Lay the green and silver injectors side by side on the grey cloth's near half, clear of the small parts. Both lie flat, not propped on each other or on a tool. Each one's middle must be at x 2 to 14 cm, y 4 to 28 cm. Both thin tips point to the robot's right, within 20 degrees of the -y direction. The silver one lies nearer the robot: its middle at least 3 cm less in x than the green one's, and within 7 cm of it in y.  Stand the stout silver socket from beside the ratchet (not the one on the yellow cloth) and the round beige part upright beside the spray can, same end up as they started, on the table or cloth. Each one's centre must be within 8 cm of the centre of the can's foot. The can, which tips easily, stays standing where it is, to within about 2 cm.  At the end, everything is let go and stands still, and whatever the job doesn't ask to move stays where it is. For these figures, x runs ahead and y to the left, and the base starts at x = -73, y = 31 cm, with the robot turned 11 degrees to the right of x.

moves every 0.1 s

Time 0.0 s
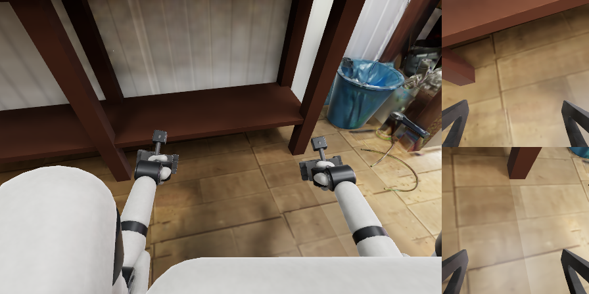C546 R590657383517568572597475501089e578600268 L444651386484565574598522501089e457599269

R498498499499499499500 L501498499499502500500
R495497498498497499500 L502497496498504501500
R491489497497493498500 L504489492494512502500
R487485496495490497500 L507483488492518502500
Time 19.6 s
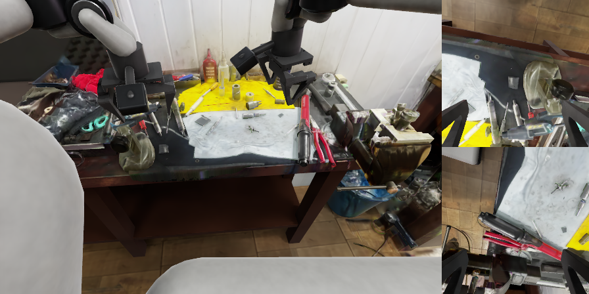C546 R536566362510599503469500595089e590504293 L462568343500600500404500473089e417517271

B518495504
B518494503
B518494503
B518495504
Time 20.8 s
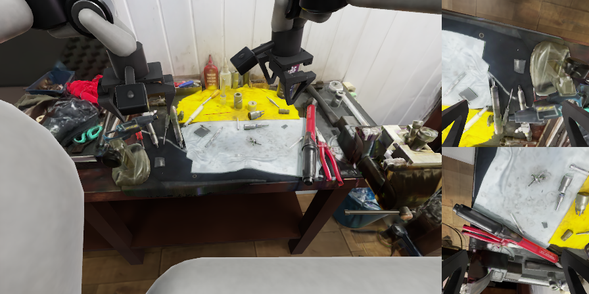C546 R536566362510599503469500595089e590504293 L462568343500600500404500473089e417517271

B518495504
B518495503
B518495503
B518495503
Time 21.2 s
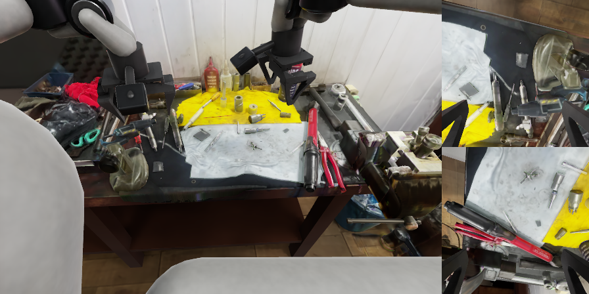C546 R536566362510599503469500595089e590504293 L462568343500600500404500473089e417517271

B518495504
B518495504
B518495504
B518494503
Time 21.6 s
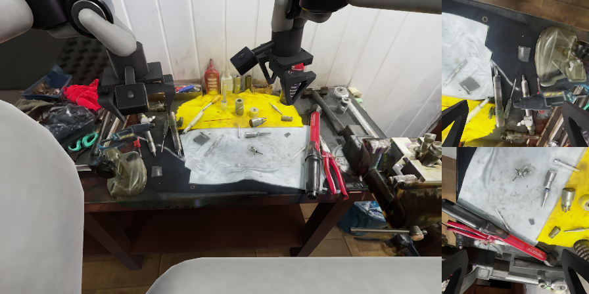C546 R536566362510599503469500595089e590504293 L462568343500600500404500473089e417517271

B519494503
B519494503
B519495504
B518495504
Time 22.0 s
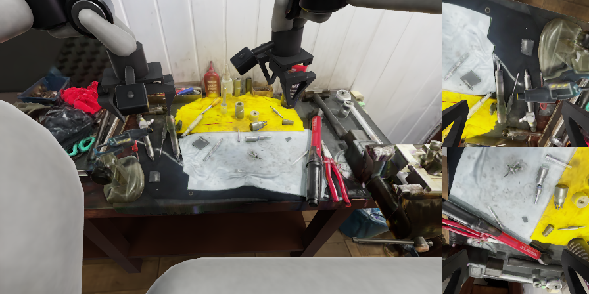C546 R536566362510599503469500595089e590504293 L462568343500600500404500473089e417517271

B518495504
B518495504
B518495503
B518495503
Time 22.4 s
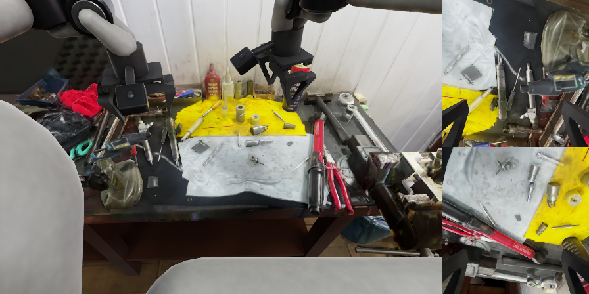C546 R536566362510599503469500595089e590504293 L462568343500600500404500473089e417517271

B518495503
B518495504
B518495504
B519495503
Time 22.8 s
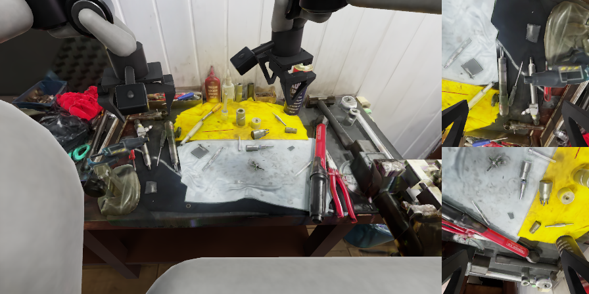C546 R536566362510599503469500595089e590504293 L462568343500600500404500473089e417517271

B519495503
B519495504
B518495504
B518495504
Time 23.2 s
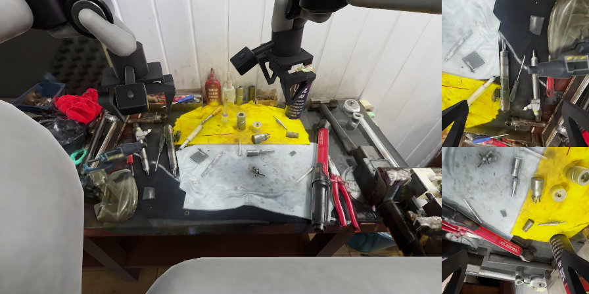C546 R536566362510599503469500595089e590504293 L462568343500600500404500473089e417517271

B518495503
B518495503
B518495503
B518495504
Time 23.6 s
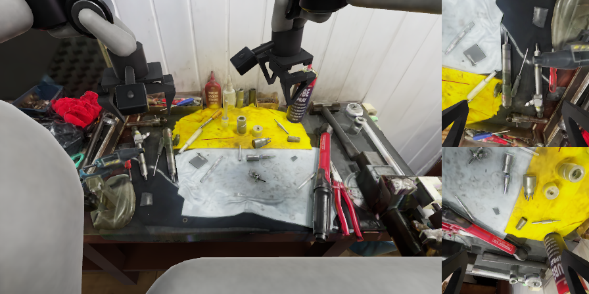C546 R536566362510599503469500595089e590504293 L462568343500600500404500473089e417517271

B518495504
B518495504
B519495504
B519494503
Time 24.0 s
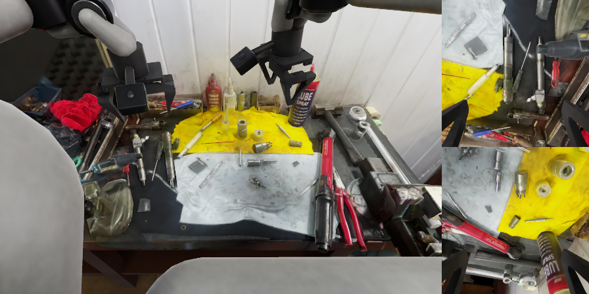C546 R536566362510599503469500595089e590504293 L462568343500600500404500473089e417517270

B514496502
B509497501
hold
hold
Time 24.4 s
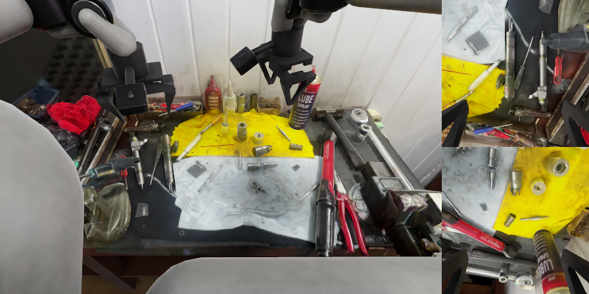C546 R536566362510599503469500595089e590504294 L462568343500600500404500473089e417517271

hold
hold
R498507504500503500460 L501508501500501500460
R496516508500505500460 L502517502500501500460
R492535516500511500474 L504536503500502499464
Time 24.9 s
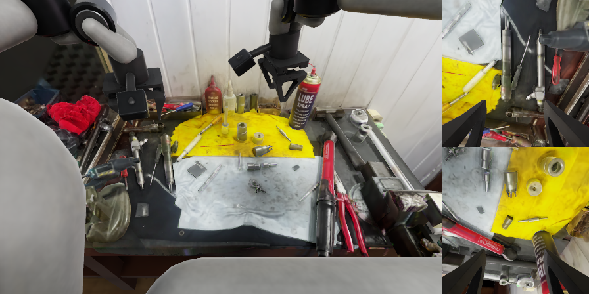C546 R535569365509599504475499597051e587506296 L461573344498600501404499473048e417519271

R490549521499515500495e472522525 L509549504500503499484e503515510
R488560519499511500500e472529525 L510558502499503499500e503519511
R486560514499506500500 L508557503
R489550509 L505543504
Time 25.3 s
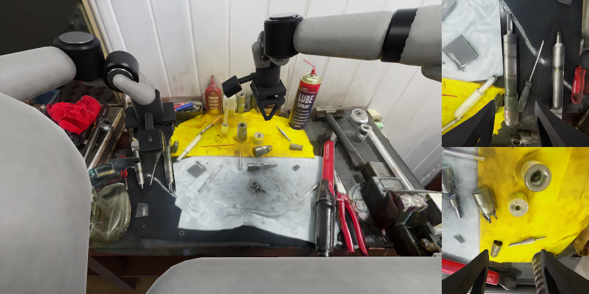C546 R531591373510600502489499599049e579517304 L463594345498600501403498476037e418527275

R494541505 L504537500
R497525503 L503523501
R498515502 L503514501
R497506501 L503506500
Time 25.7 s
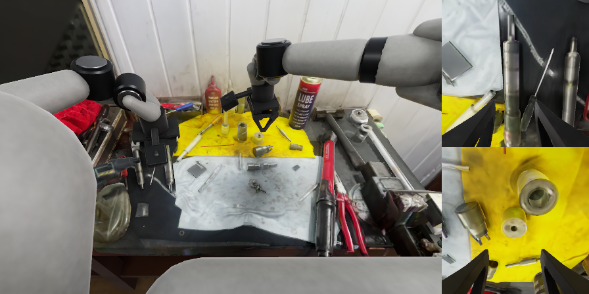C546 R531601374510600501490500600049e576523307 L464603346498600501403498476037e418532277

R498502501 L502502500
hold
hold
hold
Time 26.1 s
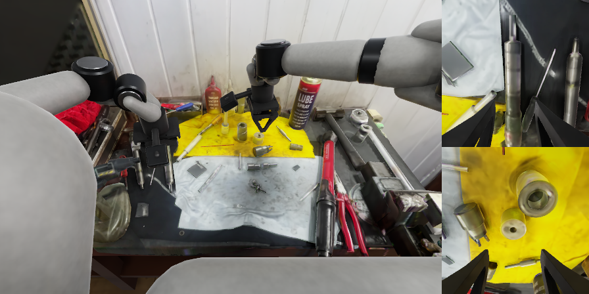C546 R531601374510600501490500599049e576523307 L464603346499600501403499476037e418533277

hold
hold
hold
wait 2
R500508499 L501508500
